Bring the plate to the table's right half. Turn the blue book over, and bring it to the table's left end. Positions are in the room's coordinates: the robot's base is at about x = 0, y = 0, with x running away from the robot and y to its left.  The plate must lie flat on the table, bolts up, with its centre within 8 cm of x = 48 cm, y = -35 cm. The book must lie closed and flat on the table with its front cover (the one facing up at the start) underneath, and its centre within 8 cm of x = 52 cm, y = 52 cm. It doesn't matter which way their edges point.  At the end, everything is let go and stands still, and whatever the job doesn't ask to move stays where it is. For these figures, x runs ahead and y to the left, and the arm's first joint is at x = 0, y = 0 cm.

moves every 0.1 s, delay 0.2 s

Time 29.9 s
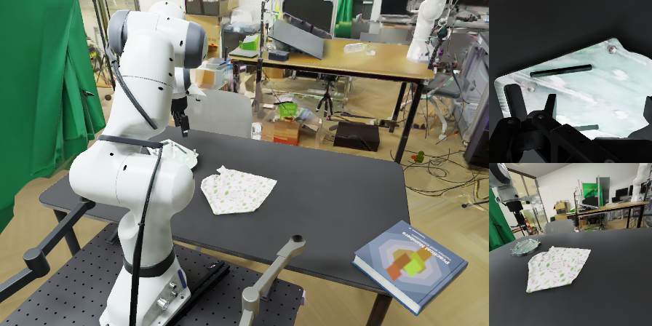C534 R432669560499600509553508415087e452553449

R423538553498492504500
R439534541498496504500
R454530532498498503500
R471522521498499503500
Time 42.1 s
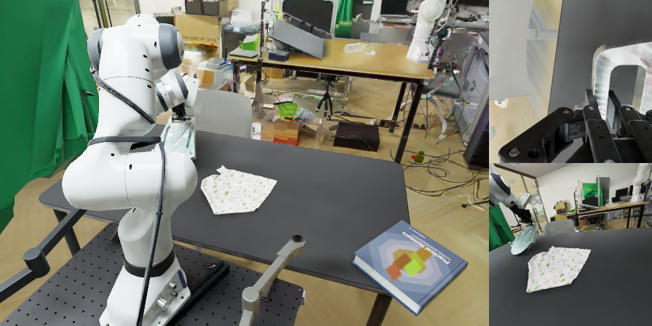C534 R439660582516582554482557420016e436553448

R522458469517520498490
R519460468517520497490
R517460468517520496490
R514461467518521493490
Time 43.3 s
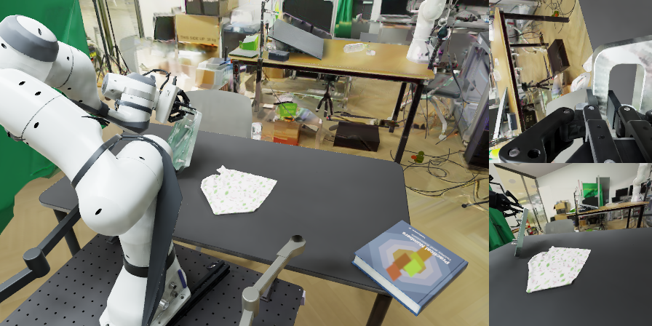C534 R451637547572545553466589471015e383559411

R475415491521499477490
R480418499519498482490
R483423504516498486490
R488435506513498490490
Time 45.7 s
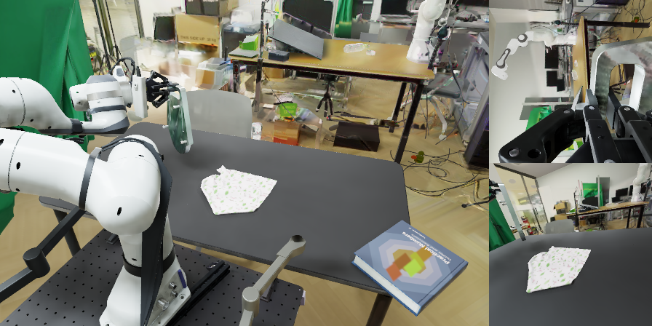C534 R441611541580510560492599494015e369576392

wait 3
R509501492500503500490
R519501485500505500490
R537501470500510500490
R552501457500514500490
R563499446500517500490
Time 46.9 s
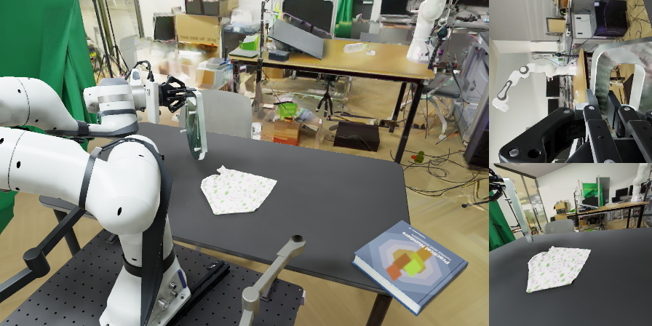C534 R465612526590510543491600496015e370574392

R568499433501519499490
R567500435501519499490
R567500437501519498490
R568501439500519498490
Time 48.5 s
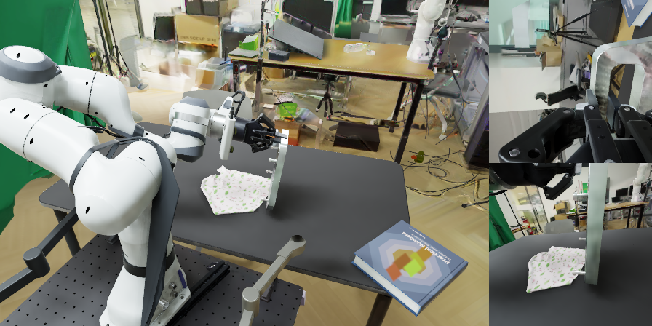C534 R538630473597520487480598503015e384573428

R562505489502501519490
R564511489502501523490
R564517490503500527490
R561522493505500528490
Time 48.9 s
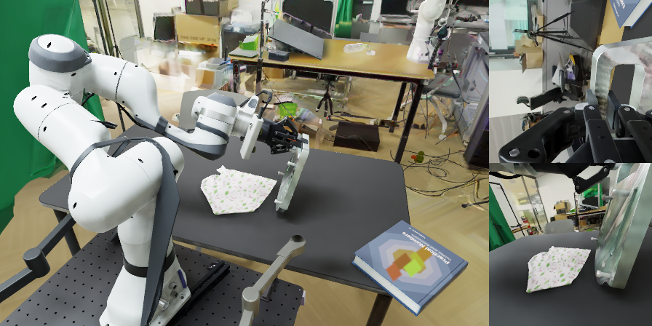C534 R555632469593533487467594504015e401566440

R557527498506499529490
R549531505507498529490
R542533512508496528490
R533534515508496527490
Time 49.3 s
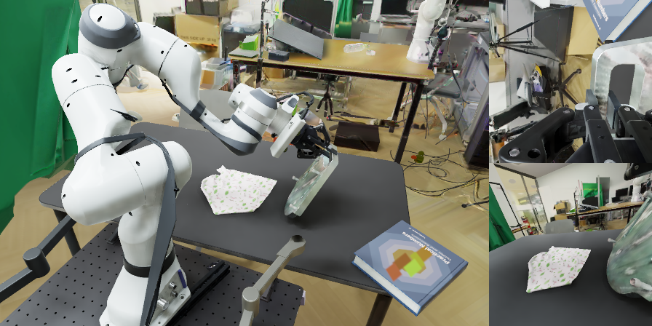C534 R576639462582554484446584507015e430551444

R527534517508496525490
R520533520507496523490
R516532521507496522490
R513534522507496522490
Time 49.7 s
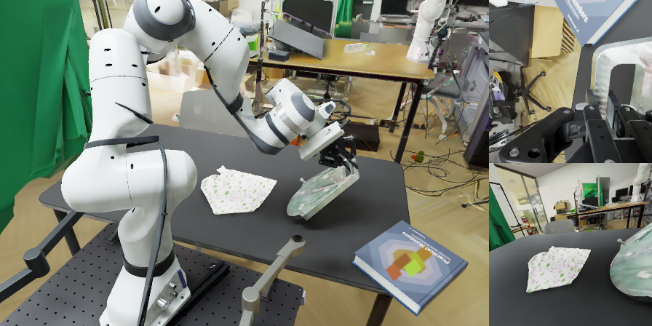C534 R590649459568572486429569511015e459540435

R512536523507495522490
R511541524507495523490
R511544525507495524490
R509548527507495524490
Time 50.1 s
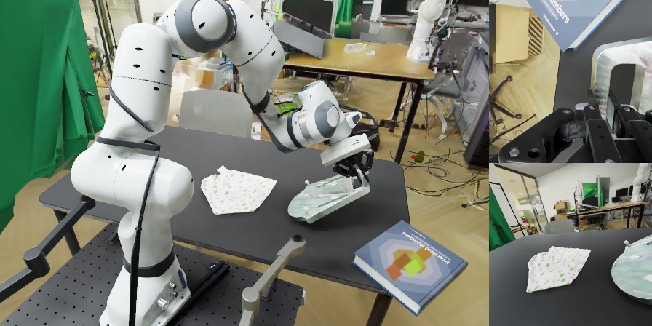C534 R598660457551585488416553514015e479541426

R508552530508495524490
R504552532508495523490
R501551533508495522490
R497548534508495520490
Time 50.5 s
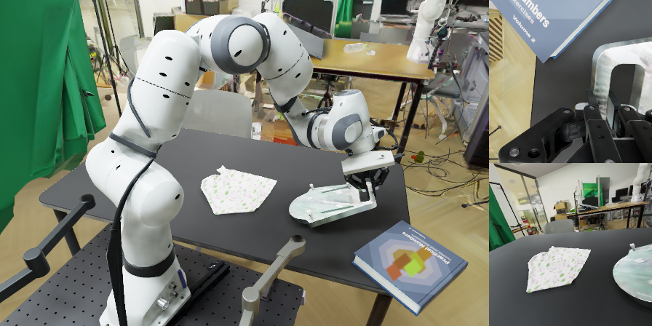C534 R605673454531595490407532516015e495548421

R494545536508495518490
R491540536508495516490
R489537537508495514490
R487532537508495512490
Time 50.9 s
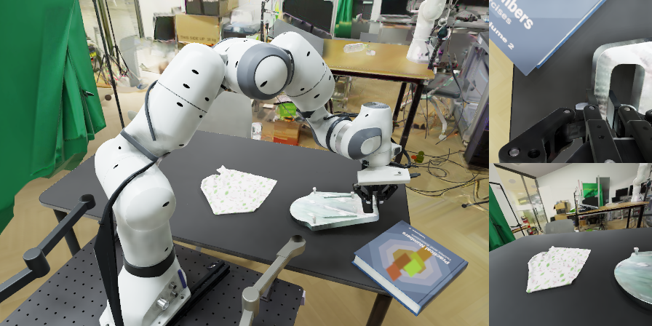C534 R608684454515599492403516517015e505558419

R485528537508495511490
R484523536507496510490
R483519536507496509490
R482515535507496507490
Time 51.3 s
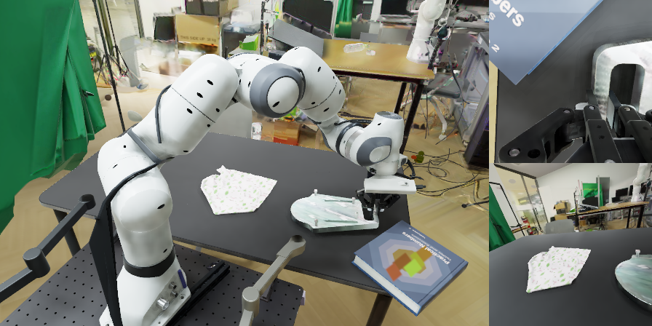C534 R610691454506600493402507517015e511565418

R481512535507496506490
R481509534507496505490
R480507534507496505490
R480506534507496504490
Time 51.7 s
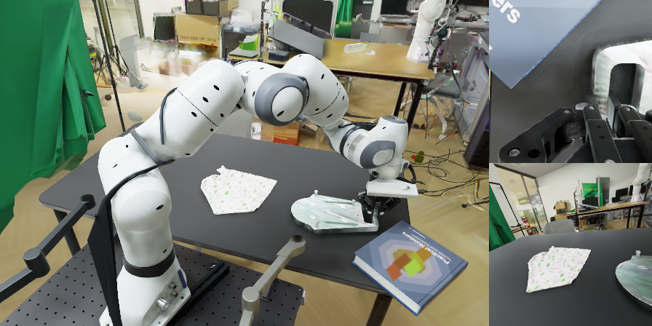C534 R610694454503600493402505517015e513569419

R480505533507496504490
R480505533507496504490
R481504530507498504490
R485503523505500503490
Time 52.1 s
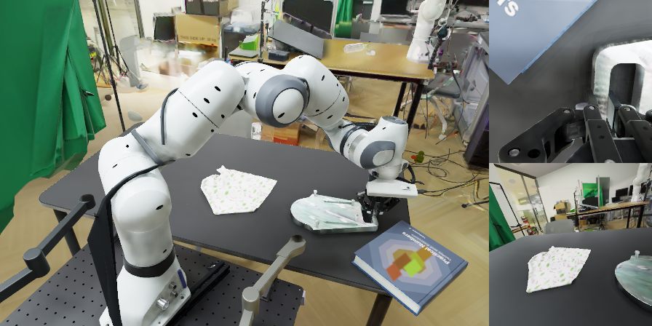C534 R609694457502600495401503514015e513569419

R490500514503501502490
R496498505
R499497500
R500497498
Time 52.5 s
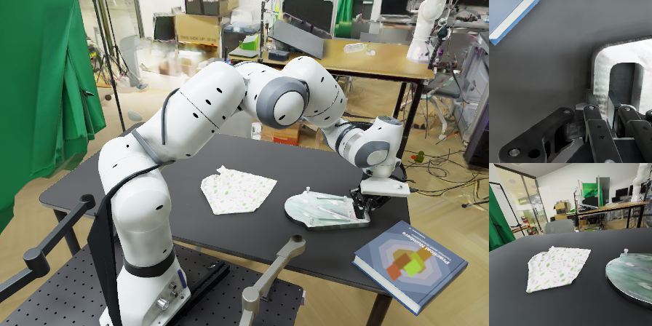C534 R605696463500600499401500512015e513570419

R500497498
R500497498
R501490499500501500540
R502484499500501500540
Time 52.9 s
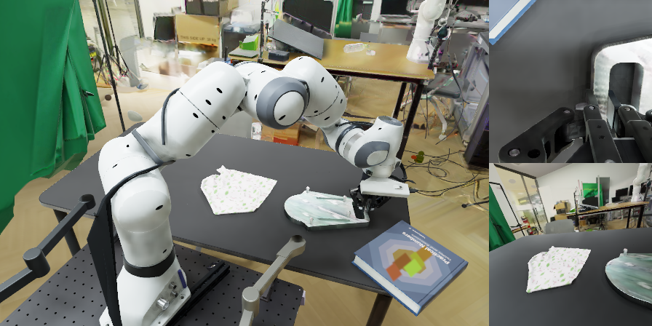C534 R605696463499600500401499513015e513569419

R504469497500501500540
R504463494499502501540
R505459486499506504540
R506456480499510506540
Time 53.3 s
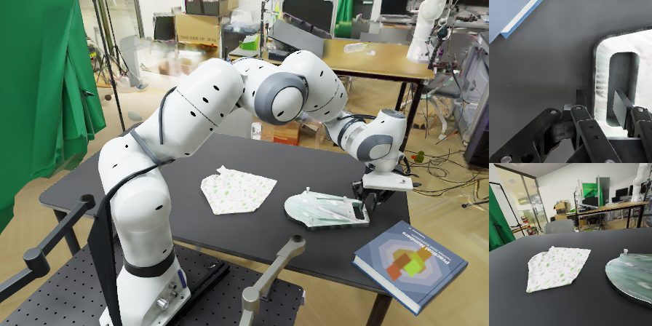C534 R607686464500600502401500515044e511566418

R510459466500518509534
R514463454501524512525
R517474441503529514516
R518485433504531515507
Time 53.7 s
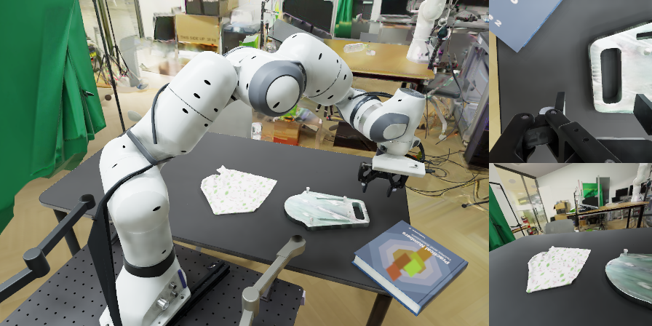C534 R610669457493600505405492530080e511560412

R517495428505533515500
R515502426506534515500
R512508427508534514500
R511512428508534513500
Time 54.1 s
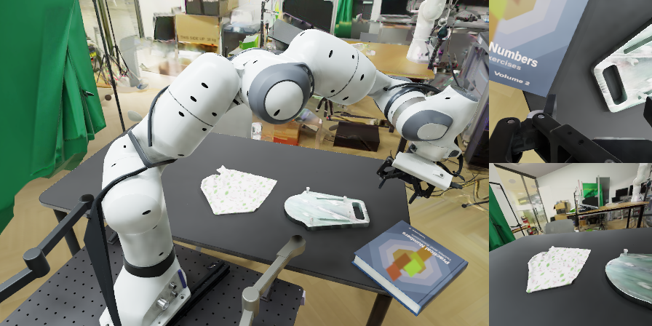C534 R614659436481597518422475558087e513559401

R508515427509534512500
R505516426510535512500
R501518425512535511500
R497519424513535510500
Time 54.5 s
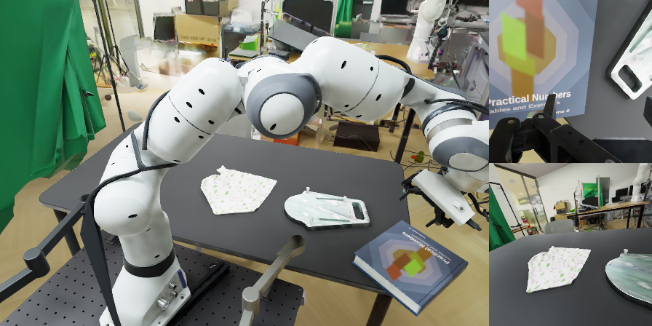C534 R617656414481591538451458576087e515559388

R491520425513535509500
R487519426513534508500
R483520427513534506500
R480521427513534504500
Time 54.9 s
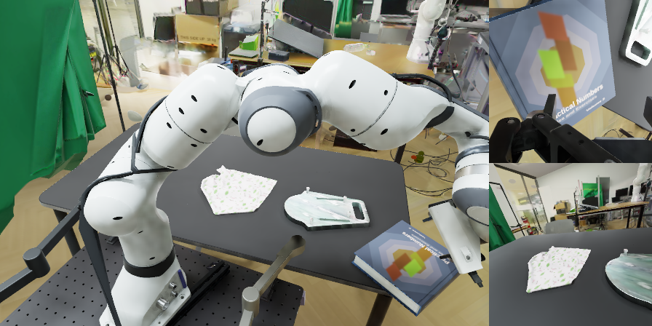C534 R618657391491581558483441579087e514558375

R476525433510530503500
R472527439508526503500
R474527455504517502500
R476526468501511502500
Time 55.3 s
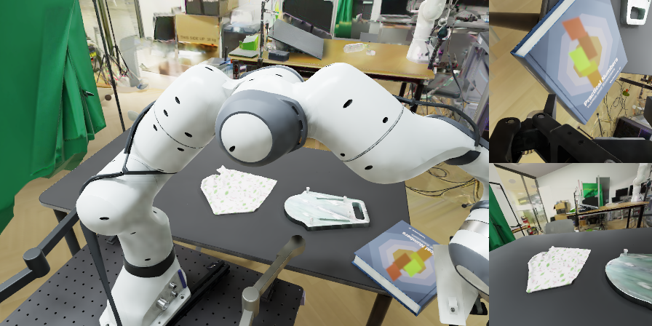C534 R615659369511570571509429569087e510556365

R483523483499506501500
R488521492497503501500
R491519496496501501500
R493518497496500502500
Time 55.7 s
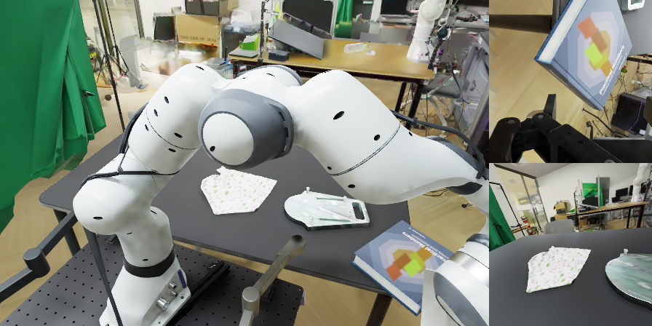C534 R611661362518567572516425565087e508554361

R493518497496500502500
R493519497496500502500
R494518497496500502500
R495513496497499501500
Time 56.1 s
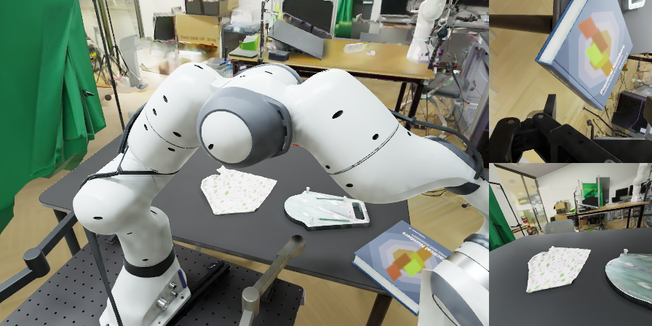C534 R610662362518567572516426565087e507554361

R497508496
R499504497
R500503497
R501502498
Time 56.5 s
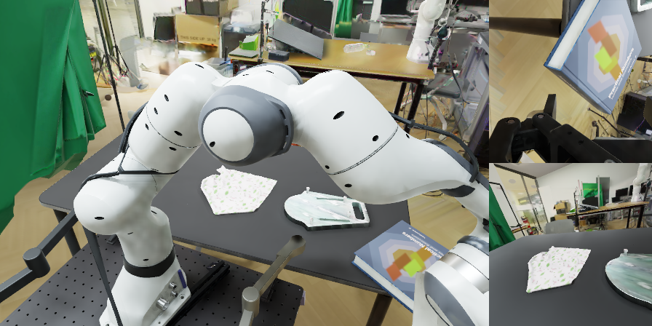C534 R609665361518569570517428567087e508554362

R501502499
R502502500
R502501500
R502501500
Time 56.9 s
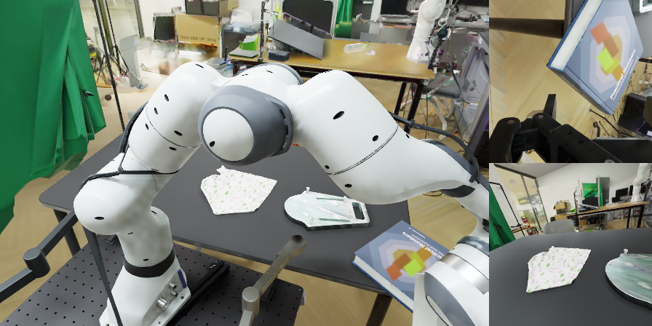C534 R608665361517569570517428567087e508554362

R503500499
R502500499
hold
hold
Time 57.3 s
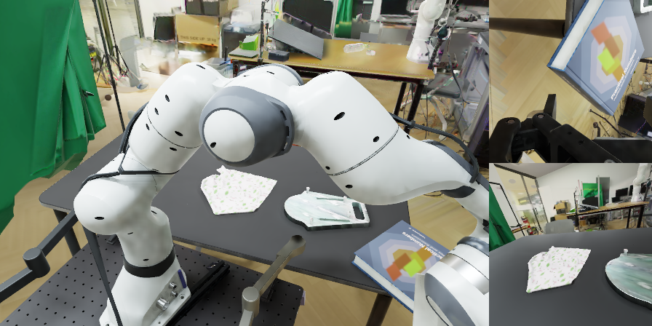C534 R609665361517570570516428568087e508554362

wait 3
R499505501504500500500
R499510501507500499500
R498521501514500497500
R500528502521500495500
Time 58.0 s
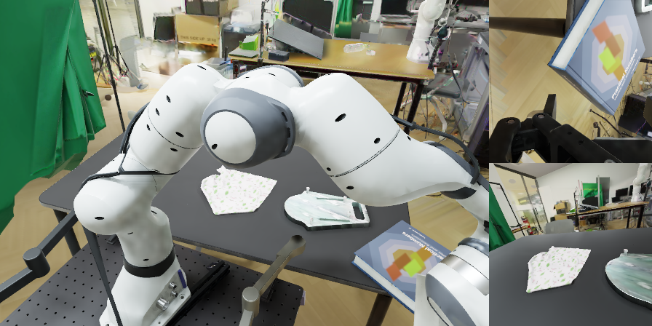C534 R608667361516569570516428567087e509556360

R502534502526501493500
R504538502528501492500
R508538506530502491500
R511537509530502490500
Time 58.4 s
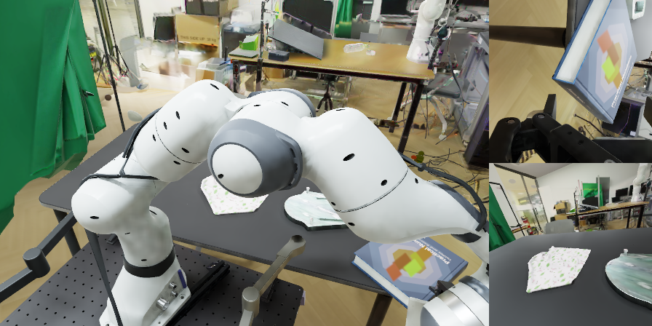C534 R605677362517554583514416552087e512567353

R515532515528502491500
R517527518526502491500
R519517523521502492500
R520509525517502493500
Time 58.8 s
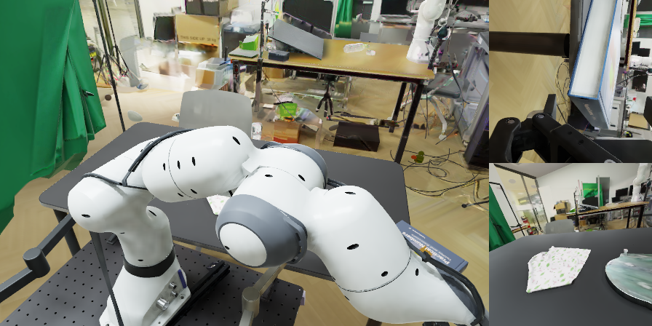C534 R605690366520529594509404528087e515586344

R519501525513502495500
R518495524510502495500
R516492522507502496500
R514491522505502497500
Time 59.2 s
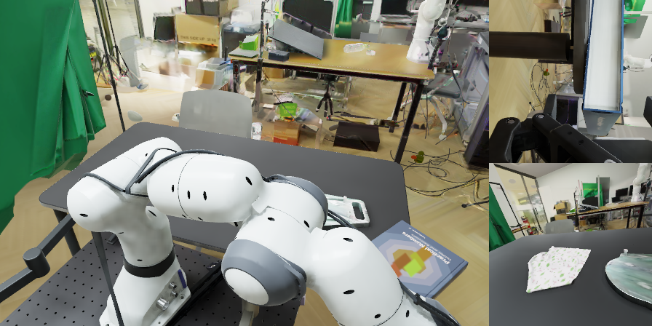C534 R608695374521516596505401515087e516599343

R513492520504502498500
R512493519504502498500
R510495515503503498500
R509496511502503498500
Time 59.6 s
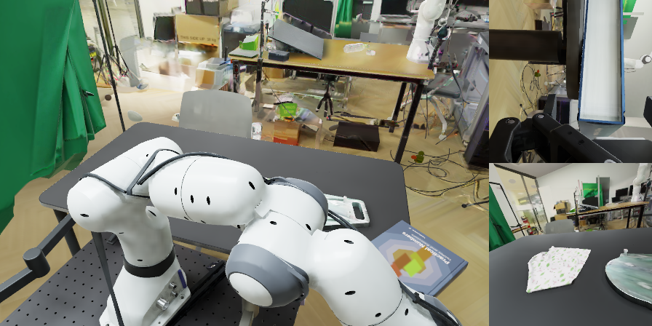C534 R610694380520513597504401512087e517601344

R508497506502503499500
R508496503502503499500
R508496501502504499500
R508496501502504499500
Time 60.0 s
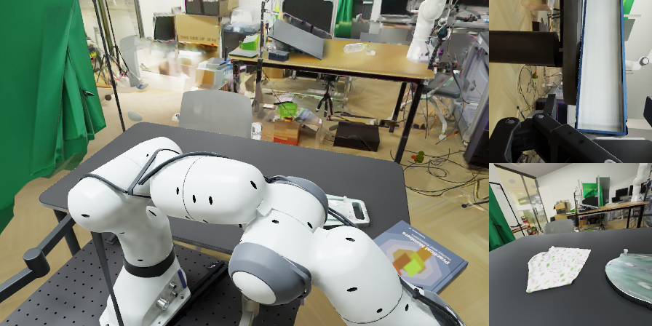C534 R611694382520512597503401512087e518601345

R508496501502504499500
R507496501501503499500
R506497501501503499500
R503498501
hold
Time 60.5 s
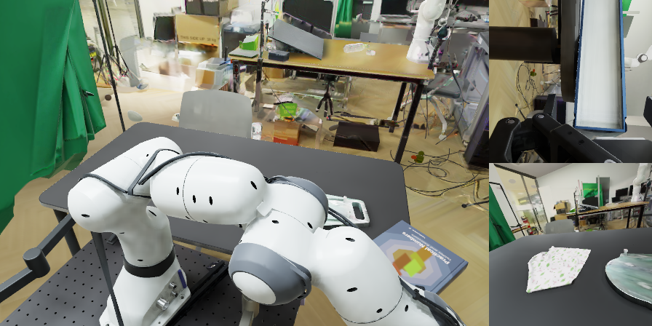C534 R612693383522511597503401510087e518601345

hold
hold
hold
hold
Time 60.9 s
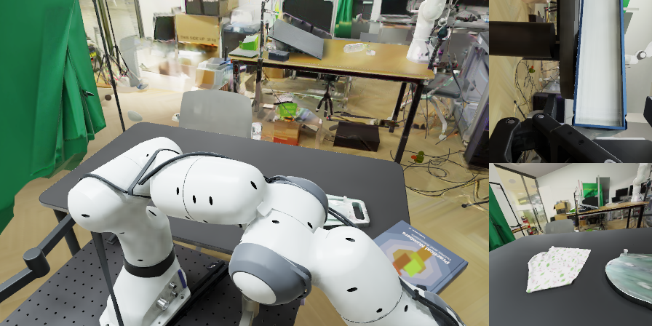C534 R613693383523510597503401510087e518601345

R499498499
R500498499
R500498499
R500498500
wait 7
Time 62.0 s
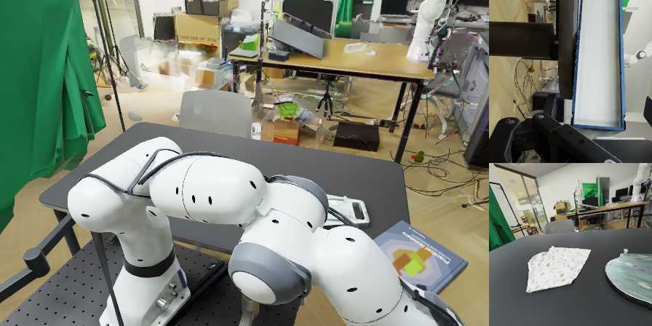C534 R613693383523510597503401510087e518600345

hold
hold
R500500500500499500460
R500500500500499500460
R500500500500499500460
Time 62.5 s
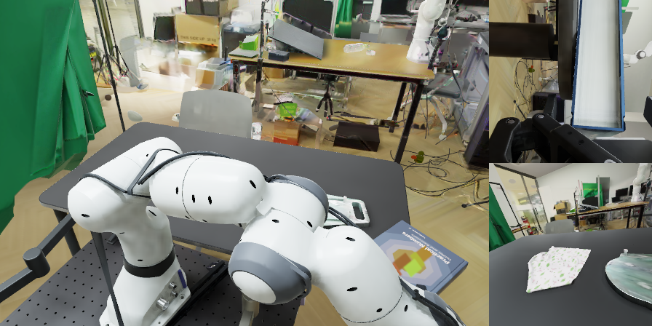C534 R613693383523510597503401510085e518600345

R500500500500499500460
R500500500500499500460
R499499500500499500460
R500495502501499499460
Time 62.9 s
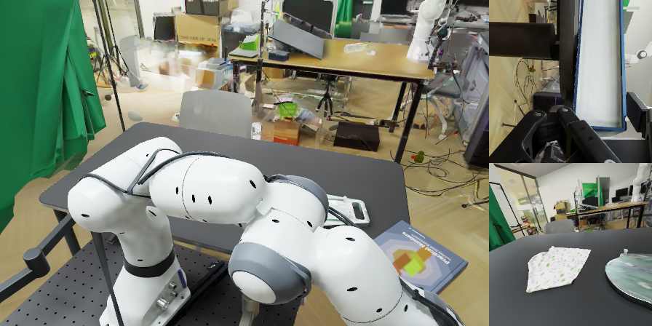C534 R613694382524512596503401511048e518600345

R500495502501499499460
R500495502501499499460
R500495501
R500495501
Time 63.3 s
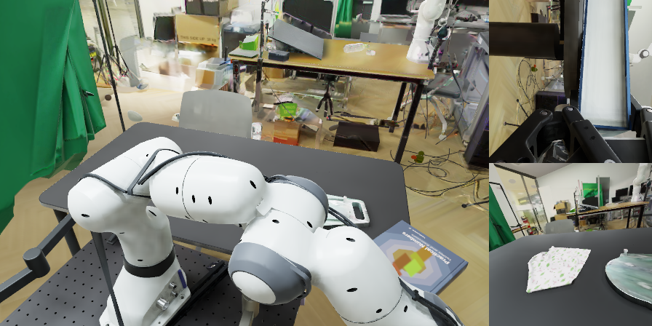C534 R613694382524512596503401511047e518600345

R500495501
R500495501
R500496501
R500497501
R500497501
R500497501
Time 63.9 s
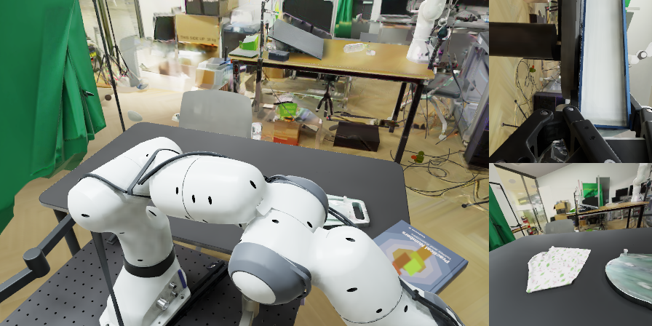C534 R612693383523511597502401510047e518600345

R499491502
R498485503
R495476506498503501490
R491468508497505502490
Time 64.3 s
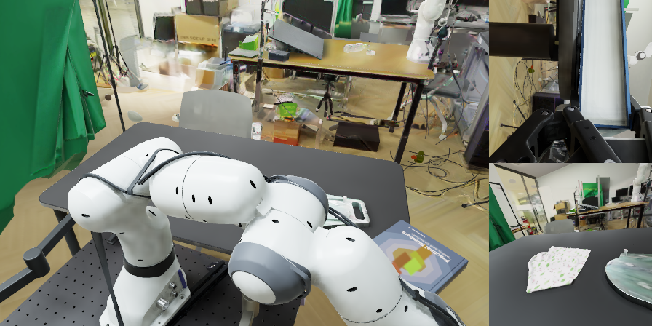C534 R613692383523510597502401510046e518598345

R483460514493510503490
R476455518489514504460
R469446524485518506460
R463440529482520508460
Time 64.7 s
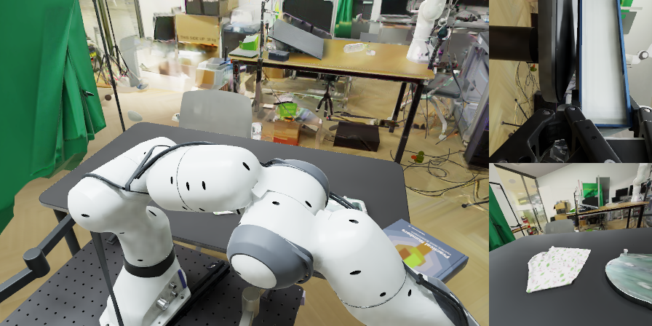C534 R611685384526515595503401515044e516585348

R459434535480520511490
R452434541478519515490
R455434542477516517490
R466432539475513518490
